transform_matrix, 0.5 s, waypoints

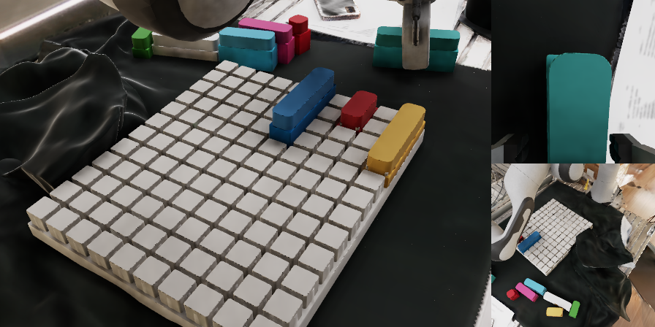R 821 -155 38, 27 -6 -96, 92 31 24, 63. Camera 73 -330 425, 62 44 -65, 53 -84 -6
matrix: -0.282 0.921 0.268 0.821 0.949 0.309 -0.062 -0.155 -0.140 0.237 -0.961 0.038; gripper: 0.063

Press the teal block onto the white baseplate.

matrix: -0.281 0.920 0.273 0.821 0.951 0.305 -0.048 -0.154 -0.128 0.246 -0.961 0.040; gripper: 0.064
